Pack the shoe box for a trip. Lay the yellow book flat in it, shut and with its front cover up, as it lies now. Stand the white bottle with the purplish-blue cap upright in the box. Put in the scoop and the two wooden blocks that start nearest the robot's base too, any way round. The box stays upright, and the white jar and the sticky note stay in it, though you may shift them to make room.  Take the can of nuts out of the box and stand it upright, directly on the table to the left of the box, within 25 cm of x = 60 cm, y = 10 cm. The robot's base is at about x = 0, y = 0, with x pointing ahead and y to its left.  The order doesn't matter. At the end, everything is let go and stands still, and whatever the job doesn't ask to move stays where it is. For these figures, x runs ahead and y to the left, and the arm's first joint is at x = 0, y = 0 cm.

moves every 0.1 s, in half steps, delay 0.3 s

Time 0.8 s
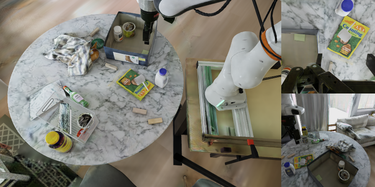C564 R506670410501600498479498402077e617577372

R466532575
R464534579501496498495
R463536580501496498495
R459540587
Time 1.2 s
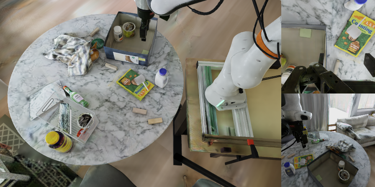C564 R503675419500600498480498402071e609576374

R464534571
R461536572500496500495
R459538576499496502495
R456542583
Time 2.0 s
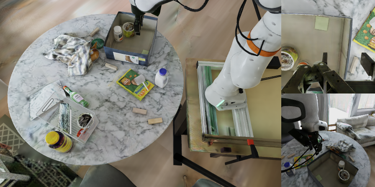C564 R495687439501600500481500402061e590577380

R461536572
R460538577499496502494
R458540580501496503494
R456542588
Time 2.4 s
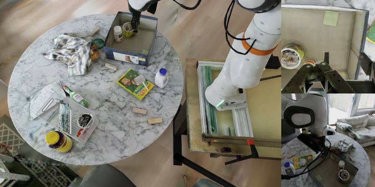C564 R492693449501600500481500402056e581580384

R462536575
R459538578499496502490
R457540582499496502490
R454542587501496503492
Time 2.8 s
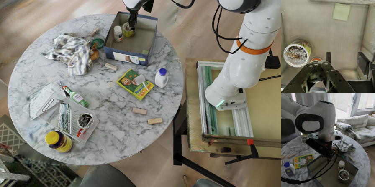C564 R488699458501600500482500402050e572584388

R462536575
R461534568
R462528559
R465524554
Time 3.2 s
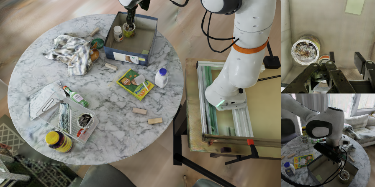C564 R484705468501600500482500402039e563590392

R469520547
R473516540
R476512532497496501500
R476510528496496502500
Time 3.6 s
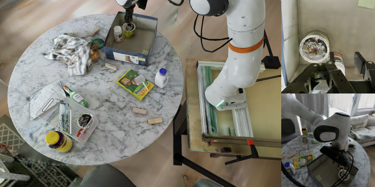C564 R481709476501600501483501402039e558595396

R479508523496496502500
R482508522496496502500
R485508521
R485504517
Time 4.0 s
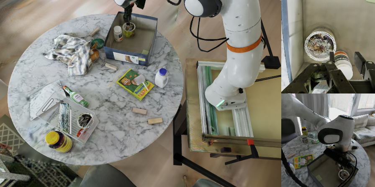C564 R479712480501600502483502401039e555598399

R487502513
R488498509
R490498505
R491496504
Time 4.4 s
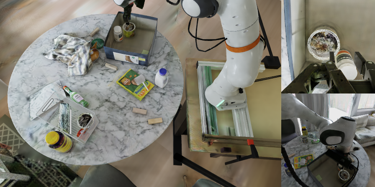C564 R478713483500600502483502401039e554600400

R492496502
R493498503
R496498502
hold
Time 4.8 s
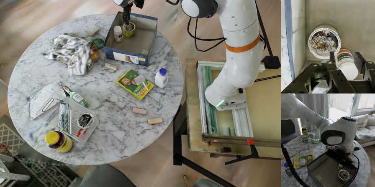C564 R478713483500600501484501401039e553601401

hold
hold
hold
hold
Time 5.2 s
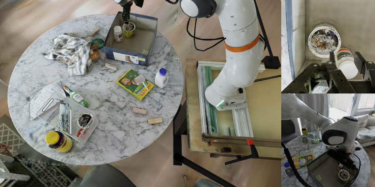C564 R477713483500600500485500401039e553602402

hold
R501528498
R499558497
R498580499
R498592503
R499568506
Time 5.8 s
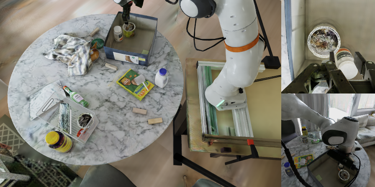C564 R477714483500600499485499401039e552602402

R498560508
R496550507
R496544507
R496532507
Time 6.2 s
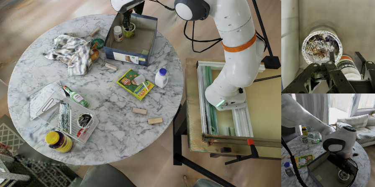C564 R477726482501600498485498401039e549607404

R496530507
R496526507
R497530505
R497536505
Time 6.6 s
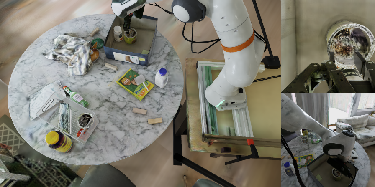C564 R477732482501600498485499401039e547610405

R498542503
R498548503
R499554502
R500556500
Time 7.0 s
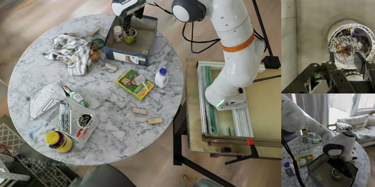C564 R477732483500600499484499401039e547610405

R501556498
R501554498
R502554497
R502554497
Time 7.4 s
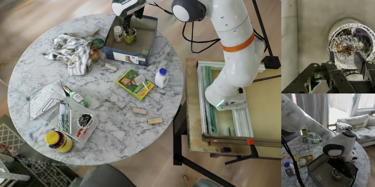C564 R477732484500600499484499401039e547610406

R502554497
R502554497
R503554495
R503554495
R503528495
R503502495
R502476492
R503450488
R507444469
R511442455
R516452447
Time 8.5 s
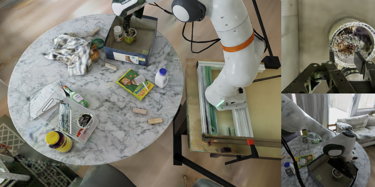C564 R476732484499600500484499401039e548609405

R524468445
R528480449503502495500
R530488458503504495500
R529490464505504496500
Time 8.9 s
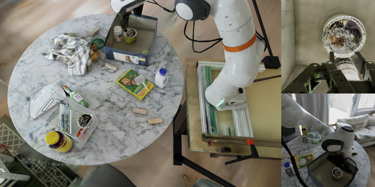C564 R474725480498600499486498401039e549606403

R528490470505504496500
R524490472507504497500
R523490474507504497500
R521490477508504498500
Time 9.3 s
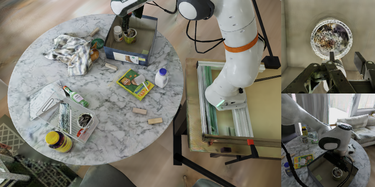C564 R476725474499600497486497401039e551603401

R519490484508504498500
R518490490507504500500
R518490494507504500500
R516490496507504500500
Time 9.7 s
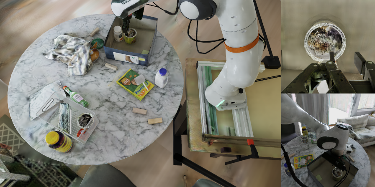C564 R476725471500600496486496401039e551602400

R515490498507504500500
R515490498507504500500
R515492495507502500500
R513494494
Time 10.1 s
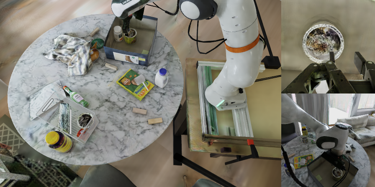C564 R477725471500600497486497401039e552601399

R508498495
R504500498
hold
R500502504
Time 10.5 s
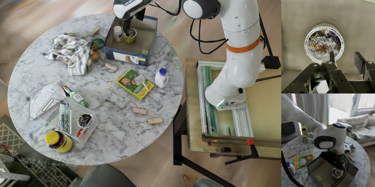C564 R478723470500600500485500401039e553599398

R498502503
R498502503
R496502502
R496502502
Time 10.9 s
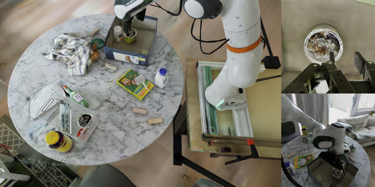C564 R479723470500600500485500401039e554599397

R496502502
R496502502
R496502502
R496502502
R496502502
R496502502
R496502502
R496502502
R496502502
R498502503
R499502502
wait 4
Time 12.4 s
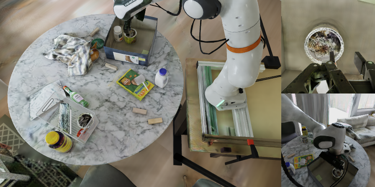C564 R478723470500600500485500401039e553599397

R504524498
R504542498
R505556496
R502550497
R500544496
R499534497
R498528496
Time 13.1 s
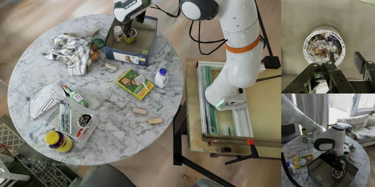C564 R479728470501600501485501401039e551601398

R498524496
R498522496
R496520495
R496520495
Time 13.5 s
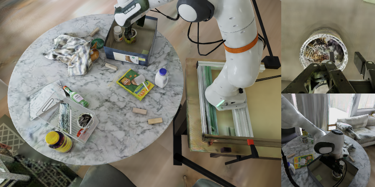C564 R480734470502600501486501401039e549604399

R496520495
R496514495
R497508498
R495504497
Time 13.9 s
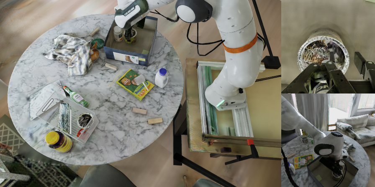C564 R480737470502600501485502401039e548605400

R495500497
R495500497
R495500497
hold
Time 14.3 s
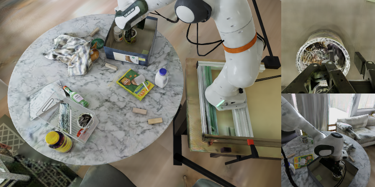C564 R480738470502600501485502401039e548606400

hold
R501500498499500502460
R502500497500500500460
R502500497500500500464
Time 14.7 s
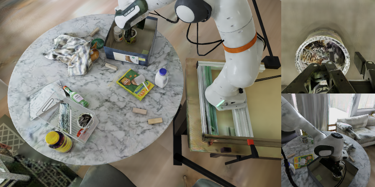C564 R479738470500600500485500401039e548606400

R502500497500500500474
R504500498500500500484
R504500498500500500494
R504500498500500500495
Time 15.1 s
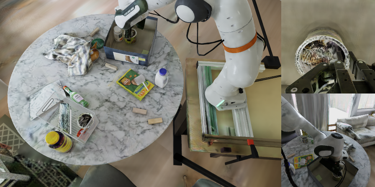C564 R479738470500600500485500401011e548606401

R504500498500500500495
R504500498500500500495
hold
hold
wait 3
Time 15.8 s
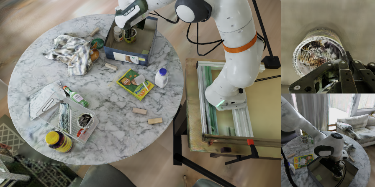C564 R479738470499600500485500401005e548605400

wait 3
R501454498
R500408500
R499362497
R502330497
R496326476
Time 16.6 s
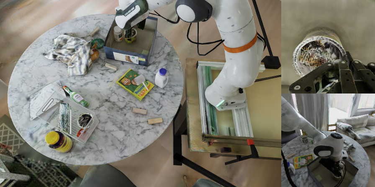C564 R479737470499600500485500401005e549604400

R492334455
R487376433501504494495
R483414420501506494495
R481442416504506493495
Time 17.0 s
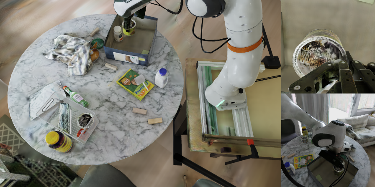C564 R478716468498600499487499401005e556596396

R490466443504506493495
R489476442503506495495
R488482439503506495495
R482482426503506495495
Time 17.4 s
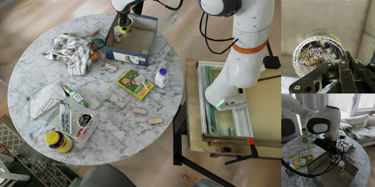C564 R474703456498600498487498401005e562590390

R484482441505504496495
R481480439505504496495
R480480436505506499495
R476482427505506499495
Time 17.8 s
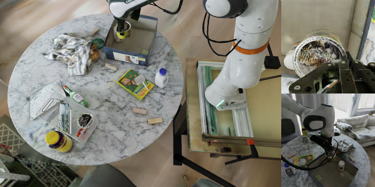C564 R471703446499600498487498401005e563588387

R479482445505506499495
R477482442505504499495
R474482439507506500495
R470484430507506500495
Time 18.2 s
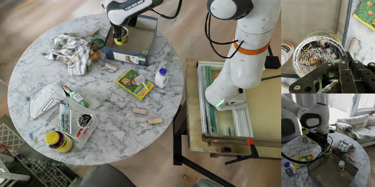C564 R468703434500600497487497401005e564587384

R476484448507506500495
R473484444506504501495
R473484441506506501495
R467484431506506501495
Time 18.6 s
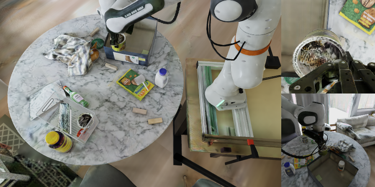C564 R465703423500600497487497401005e564587381

R473484448506506501495
R470484445506506501495
R470484442507506500495
R464484432509506501495
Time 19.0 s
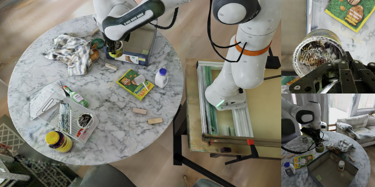C564 R461703412501600497487497401005e564586379

R468484448508504502495
R463484445506504501495
R462484444506506501495
R456484434506506501495
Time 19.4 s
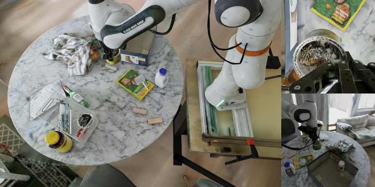C564 R459703401501600497487497401005e564586376

R460484450506506501495
R458494446507506500495
R454504444507506500495
R448512436507506500495
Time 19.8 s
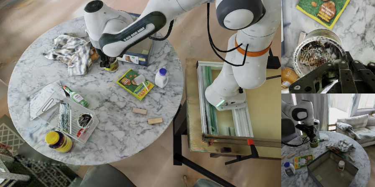C564 R456702390500600497487497401005e563586374

R452512452507506500495
R452528457509506501495
R449542460508506502495
R450550458508506502495
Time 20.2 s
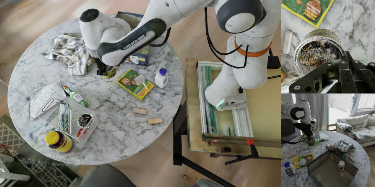C564 R453703379501600497487497401005e562587372

R452566464506504501495
R455576470506504501495
R458570481506506501495
R460576492506506501495
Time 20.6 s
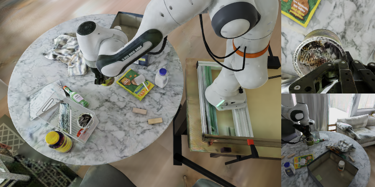C564 R451710371501600497487497401005e557590369

R463574499506506501495
R465570500506506501495
R467550501505506503495
R465540500505504503495
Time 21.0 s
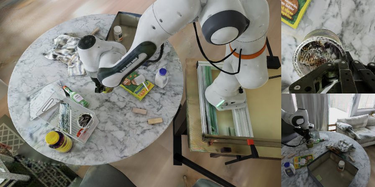C564 R449722368501600498487498401005e552595368

R467534501505504503495
R468530499503504502495
R469528500503504502495
R469524500503504502495
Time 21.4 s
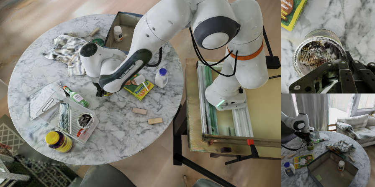C564 R449731368501600498487499401005e547599367

R469522500503504502495
R468520502503506502495
R467520501503506502495
R468520499502506504495
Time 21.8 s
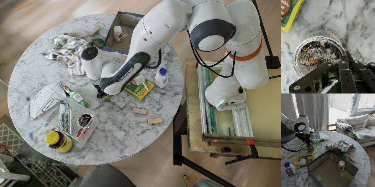C564 R449735368501600499487499401005e545601367

R469514500502504504495
R469508500502504504495
R472502500503504502495
R472502500
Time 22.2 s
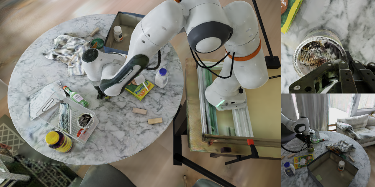C564 R449738368501600499487499401005e544602367

R472502500
R472502500
R476502502
R485502502
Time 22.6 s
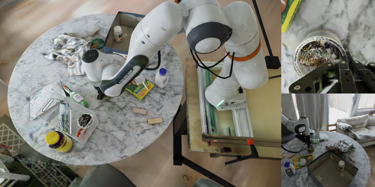C564 R448738368501600499487499401005e543603367

R492502502
hold
R504500500
R507500500
